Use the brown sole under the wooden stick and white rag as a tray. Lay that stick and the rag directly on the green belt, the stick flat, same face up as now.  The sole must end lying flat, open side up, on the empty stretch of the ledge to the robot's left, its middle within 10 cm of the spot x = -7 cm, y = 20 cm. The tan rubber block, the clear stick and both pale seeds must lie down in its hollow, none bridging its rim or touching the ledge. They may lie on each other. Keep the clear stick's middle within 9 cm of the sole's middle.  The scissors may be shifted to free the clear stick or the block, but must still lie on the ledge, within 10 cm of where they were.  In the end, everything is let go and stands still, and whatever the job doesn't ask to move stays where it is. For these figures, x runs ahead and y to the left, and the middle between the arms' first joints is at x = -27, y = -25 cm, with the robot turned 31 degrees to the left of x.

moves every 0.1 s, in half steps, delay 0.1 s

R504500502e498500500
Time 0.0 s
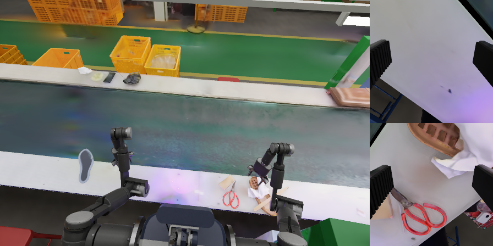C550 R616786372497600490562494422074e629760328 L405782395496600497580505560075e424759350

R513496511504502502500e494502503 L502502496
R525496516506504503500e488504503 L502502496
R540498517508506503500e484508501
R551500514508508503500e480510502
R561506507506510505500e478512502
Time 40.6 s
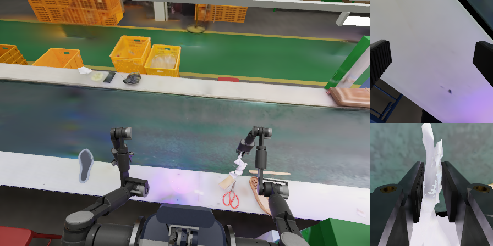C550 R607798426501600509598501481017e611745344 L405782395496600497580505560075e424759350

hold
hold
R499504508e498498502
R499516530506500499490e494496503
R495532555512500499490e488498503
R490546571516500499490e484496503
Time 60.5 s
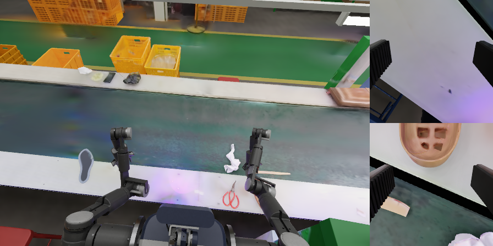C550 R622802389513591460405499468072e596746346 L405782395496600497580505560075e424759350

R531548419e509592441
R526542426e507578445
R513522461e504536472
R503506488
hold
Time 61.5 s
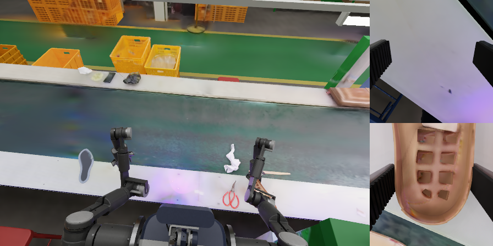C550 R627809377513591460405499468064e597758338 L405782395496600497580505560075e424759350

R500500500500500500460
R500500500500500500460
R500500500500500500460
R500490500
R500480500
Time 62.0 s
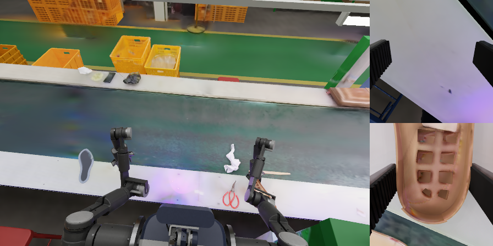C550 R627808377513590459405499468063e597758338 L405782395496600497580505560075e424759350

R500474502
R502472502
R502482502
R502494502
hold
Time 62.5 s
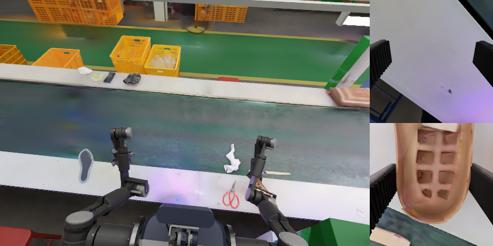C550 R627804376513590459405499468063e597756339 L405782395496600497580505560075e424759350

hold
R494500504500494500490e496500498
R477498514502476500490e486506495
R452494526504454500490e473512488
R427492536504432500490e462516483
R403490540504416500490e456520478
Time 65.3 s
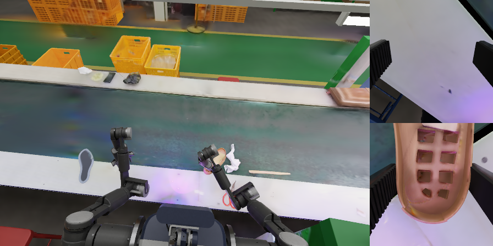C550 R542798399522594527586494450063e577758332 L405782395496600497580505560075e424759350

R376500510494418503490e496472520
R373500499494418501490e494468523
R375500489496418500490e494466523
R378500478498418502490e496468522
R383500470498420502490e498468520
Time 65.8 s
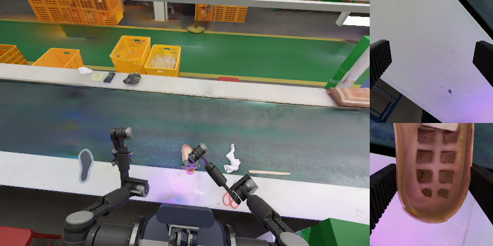C550 R508799398495596529596497527063e576751338 L405782395496600497580505560075e424759350

R390500463498424504490e496466520
R398500460500428504490e496466520
R408500458503432506490e496466518
R416498457503436506490e496466518
R428498458503442506490e495466516
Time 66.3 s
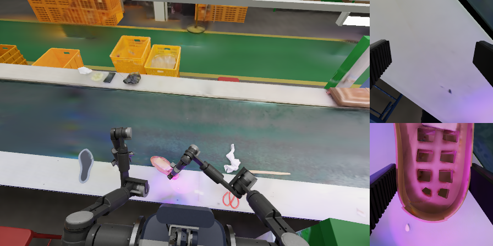C550 R481800386473595518558501582063e575743342 L405782395496600497580505560075e424759350

R436496461503448508490e495468514
R445496467503454508490e495472512
R453494472503462506490e495472510
R460494477504468506490e495474510
R468494483504472506490e499480508
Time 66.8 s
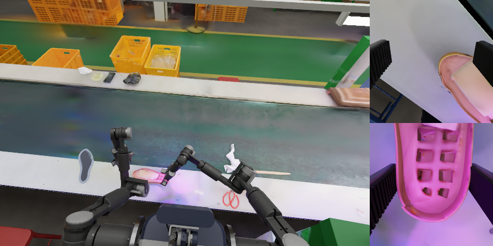C550 R467799378462592507523502597063e574736345 L405782395496600497580505560075e424759350

R477494486503480506490e501486506
R483496491500486504490e500490504
R492498497502492502490e500492502
Re502496502
hold
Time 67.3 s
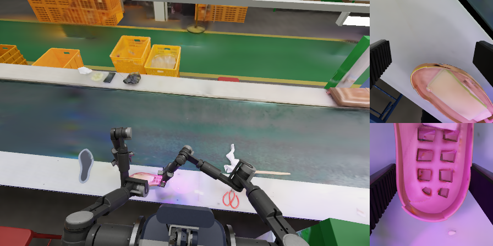C550 R462798375458591503508500600063e573733346 L405782395496600497580505560075e424759350

hold
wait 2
R498522500e499514494
R498566500e496540480
R500578496e498548476
R501546492e499528486
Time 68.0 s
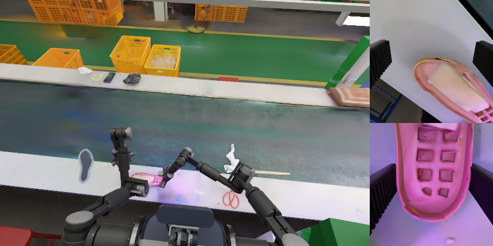C550 R463807376459591505509499600063e573737345 L405782395496600497580505560075e424759350

R499512494
hold
hold
hold
R500500500500500500514
R500500500500500500512
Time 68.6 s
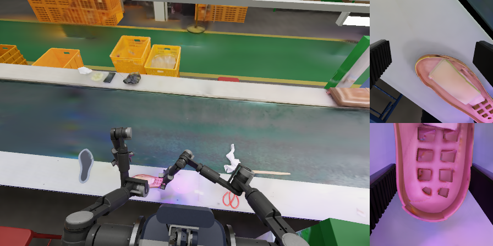C550 R462808376458591504509500600063e573739344 L405782395496600497580505560075e424759350

R500500500500500500512
R500500500500500500505
hold
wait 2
R508496499
R516490499
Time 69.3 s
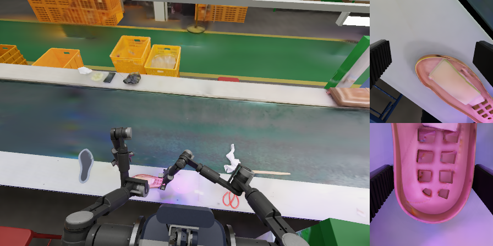C550 R462808375458591504508500600071e574739344 L405782395496600497580505560075e424759350

R520488500
R520488500
R518488500
R518486500
R514482503
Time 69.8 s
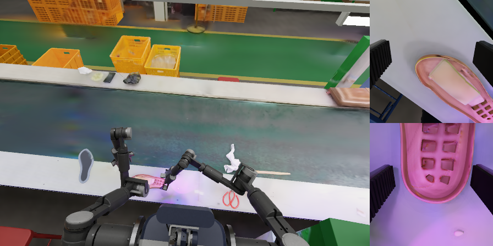C550 R466805374458591503508500600071e578739345 L405782395496600497580505560075e424759350

R510478503
R508474501
R508474501
R504484504
R502496502e504488506
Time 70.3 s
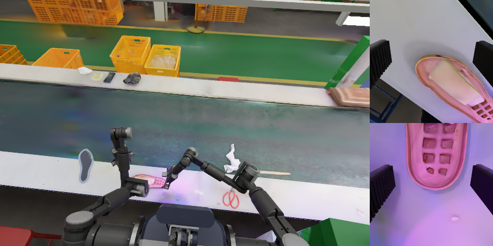C550 R469800374458591504508500600071e580737346 L405782395496600497580505560075e424759350

Re504490506
R502500504
hold
hold
hold
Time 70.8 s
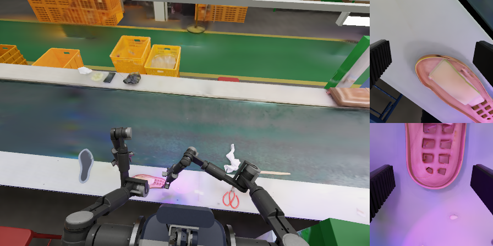C550 R469800374458591504508500600071e581736347 L405782395496600497580505560075e424759350

Re500498500
R504500500498502500500e502498502
R508500497498506498500e504498502
R512500497496510496500e504496502
R512500495496512496500e506494503
R516500495496514496500e510494505
R522502494496516496500e514494505
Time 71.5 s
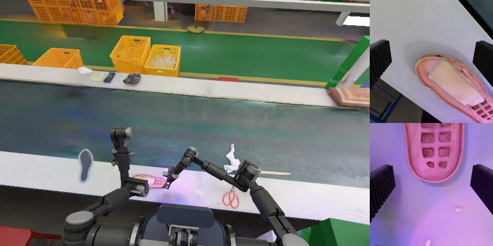C550 R471800373460592504518504598071e582735348 L405782395496600497580505560075e424759350

R524502494494518497500e517492507
R527502492494520495500e517490507
R531502491493524493500e517488507
R533502491493526493500e519488506
R537504491494528495500e521488508
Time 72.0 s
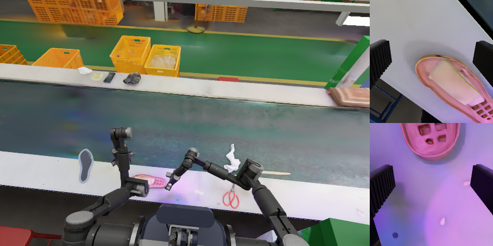C550 R479800371466594506540509591071e586733349 L405782395496600497580505560075e424759350

R541504488494530495500e523486508
R545504488495530492500e521484508
R547504488495532490500e519484508
R549506488495534490500e519482508
R551506488495536492500e523482508
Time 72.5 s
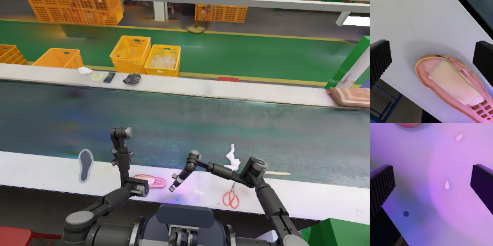C550 R490801367475596509567510574071e591729351 L405782395496600497580505560075e424759350

R555506487495536492500e525482508
R557506487495538492500e525482508
R559506487497540492500e525480506
R561506487499540492500e525480506
R563504487499540492500e525478506
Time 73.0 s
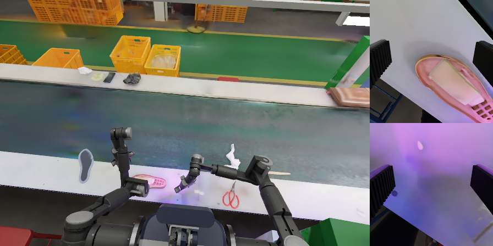C550 R503803363485598512588508547071e597725353 L405782395496600497580505560075e424759350

R565504488499538492500e525478506
R567504488501540492500e524478504
R567504488503540492500e524480504
R567504486503540494500e524478504
R567504486503540494500e526478504
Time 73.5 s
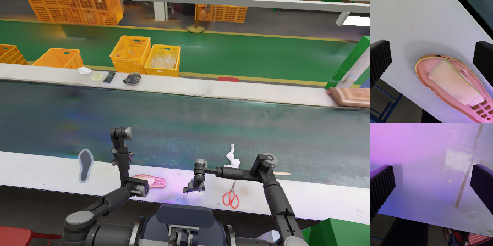C550 R522804359498599517600501505071e603719354 L405782395496600497580505560075e424759350

R567502488505538494500e524478502
R565500488505536494500e522480502
R565500488506536496500e524480502
R563498489508536495500e522480500
R561498491508532495500e520482500
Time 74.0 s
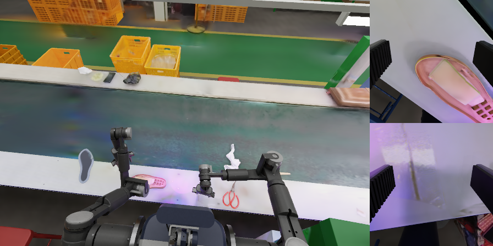C550 R539804356510597520595497469071e609714355 L405782395496600497580505560075e424759350

R557498491508530495500e520482500
R555496489508530495500e518484500
R551496490506528497500e518484498
R547496492506526497500e518484498
R544496494508522497500e514486499
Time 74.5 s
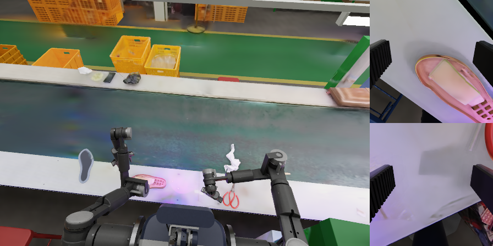C550 R552803353519596522583497444071e613710354 L405782395496600497580505560075e424759350

R538496493508518497500e512488499
R534496493506518497500e512490499
R528498496504514500500e510492499
R522498496504510500500e510492499
R518498496502508498500e504494500
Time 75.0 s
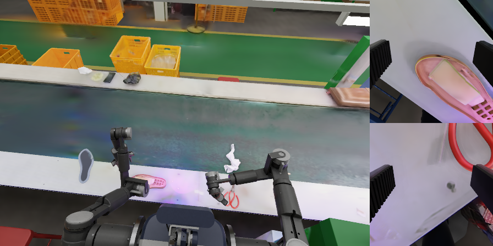C550 R560803351523594524573500432071e616708354 L405782395496600497580505560075e424759350

R510498499e502496500
Re502498500
hold
hold
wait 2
R500502500502502500460
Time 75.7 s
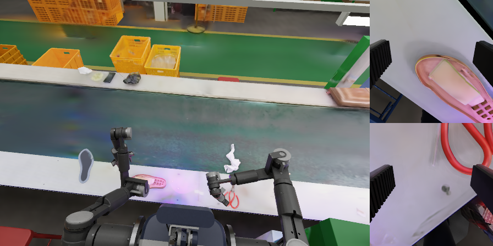C550 R561802351524594524572499431071e617707354 L405782395496600497580505560075e424759350

R502502500502502500460
R502502500500500500460
R502502502500500500469e500480502
R502502502500500500488e498478502
R504500506
